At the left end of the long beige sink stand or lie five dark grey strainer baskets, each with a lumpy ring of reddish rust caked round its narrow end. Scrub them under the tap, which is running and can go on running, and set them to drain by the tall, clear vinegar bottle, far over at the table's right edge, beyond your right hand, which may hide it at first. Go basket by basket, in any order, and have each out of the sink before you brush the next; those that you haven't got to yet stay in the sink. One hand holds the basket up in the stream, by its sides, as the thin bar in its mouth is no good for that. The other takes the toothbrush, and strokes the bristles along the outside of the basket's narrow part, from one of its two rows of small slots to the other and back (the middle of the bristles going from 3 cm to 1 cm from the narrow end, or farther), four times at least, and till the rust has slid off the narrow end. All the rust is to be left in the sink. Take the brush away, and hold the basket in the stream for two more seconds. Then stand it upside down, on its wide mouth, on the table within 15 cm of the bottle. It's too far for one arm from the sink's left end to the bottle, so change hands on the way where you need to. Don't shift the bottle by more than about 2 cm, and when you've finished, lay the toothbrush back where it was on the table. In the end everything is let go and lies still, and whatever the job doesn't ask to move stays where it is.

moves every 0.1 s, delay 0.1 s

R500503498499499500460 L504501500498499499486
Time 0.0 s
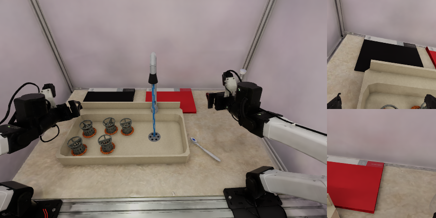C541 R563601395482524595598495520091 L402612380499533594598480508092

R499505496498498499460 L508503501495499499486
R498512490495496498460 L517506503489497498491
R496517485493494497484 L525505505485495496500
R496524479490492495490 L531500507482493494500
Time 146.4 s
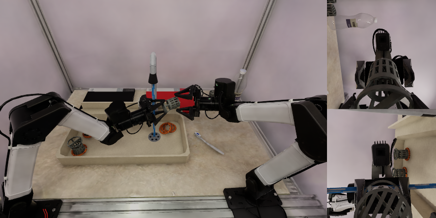C541 R515605380403515520516598506086 L506607377591483538484402493058

R492503506
R492504506
R492504506
R493504505
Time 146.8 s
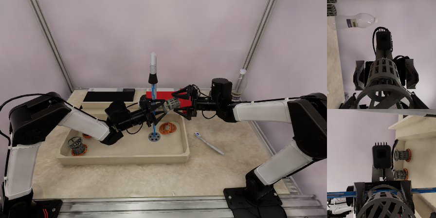C541 R513605380403515521516598506086 L506608377591483538484401493058

R495504505
R498503505
R499502505
R500503504
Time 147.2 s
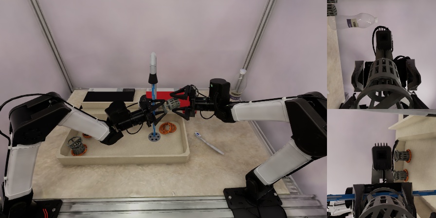C541 R511606380403515521516598506086 L506608377591483538484401493058

R500503504
R499503503
R500502503
hold
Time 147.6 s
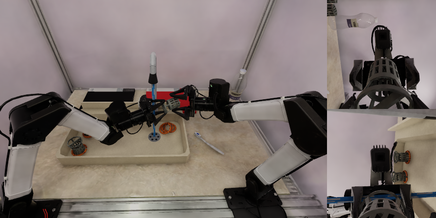C541 R511606381404515522517598506086 L506608377591483538484401493058

hold
hold
R500499500500500500460
R500500500500500500460
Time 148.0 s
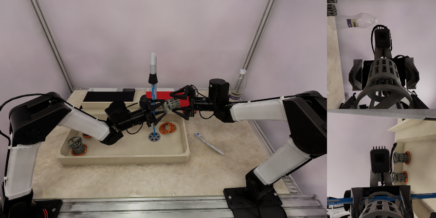C541 R511606382404515522517598506079 L506608377591483538484401493058

R500500500500500500460
R500500499500500500460
R500500499500500500460
R500500499500500500460
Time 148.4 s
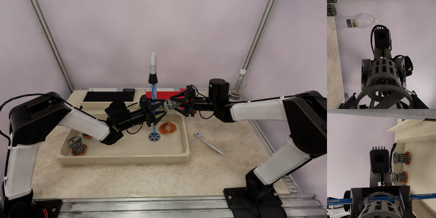C541 R511606382404515522517598506045 L506607377591483538484402493058

R500500499500500500460
hold
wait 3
L500500500499500500521
L500500500499500500521
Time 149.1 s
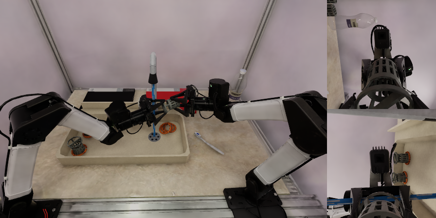C541 R511606382404515522517598506045 L506607377591483538484402493058

L500500500500500500520
hold
hold
hold
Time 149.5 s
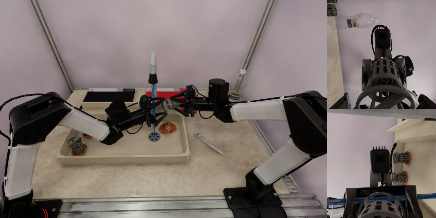C541 R511606382404515522517598506045 L506608377591483538485401493078

hold
R505500500 L493501497
R510501500500500498490 L487502494
R520504503501501494490 L473506492498499503500
R528507506502501490490 L460507489497499506500
R525506505503500491490 L465498490498500504500
R526509509504500488490 L465496494497500508500
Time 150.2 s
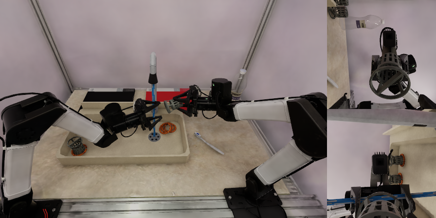C541 R516607384405519526521598505045 L499612376591489540489401497078

R527515510504499484490 L466502496494500514500
R533519515505499480490 L460514496489500521500
R538522518505500477490 L456518498488500525500
R538528516504500475490 L457524497486500527500
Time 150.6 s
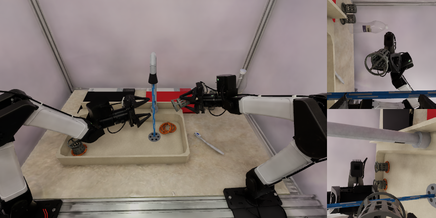C541 R524609389409530530534593511045 L488608377590499543498400501078

R538535515502500474490 L457535495484501529500
R539539516501501473490 L457541493482501531500
R541538516501501473490 L457539493482501530500
R541534517502501474490 L457530494483501529500
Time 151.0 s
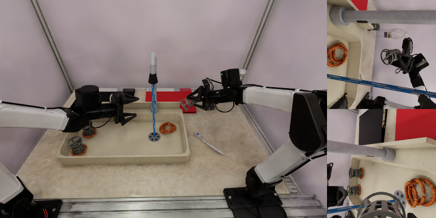C541 R534614396419547535554583515045 L474612379586526544521403515078

R541532517502501474490 L456523493484502528500
R542531517502501474490 L455522491484502527500
R542531518502501474490 L453523489484502527500
R543530518502502474490 L453525487483502527500
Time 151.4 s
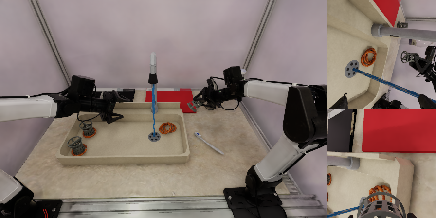C541 R545621403432562540572567517045 L462616381575551542543414528078

R543529518502502474490 L452523488483502528500
R543528519503502475490 L451522490484501528500
R544527520503502475490 L450527490483501529500
R544526520503502475490 L448533488481500530500
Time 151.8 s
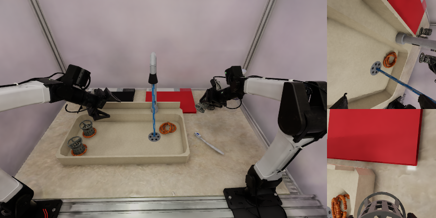C541 R556628409449573546586548518045 L449617381561571536560429538078

R545525521503502474490 L447533487480500530500
R545524522503502474490 L447529488480500529500
R545523523504503474490 L447526488481500529500
R543524523504503476490 L448524488481500528500
